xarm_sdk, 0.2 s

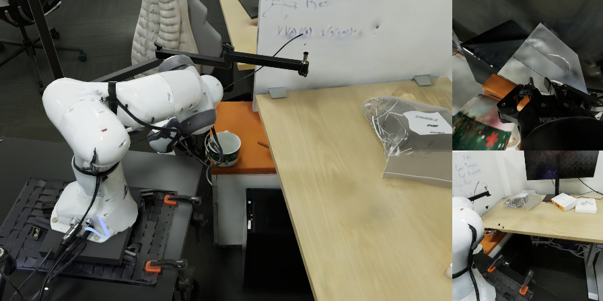R 544 -160 -312, 6 -59 -81, 77 55 -34, 36. Camera -683 -379 1001, 70 8 -71, 11 -99 0
arm.set_servo_cartesian([543.8, -160.5, -311.7, -157.3, 28.9, 137.0])
arm.set_gripper_position(343)

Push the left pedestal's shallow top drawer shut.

arm.set_servo_cartesian([540.7, -159.5, -310.9, -157.3, 28.6, 137.0])
arm.set_gripper_position(342)
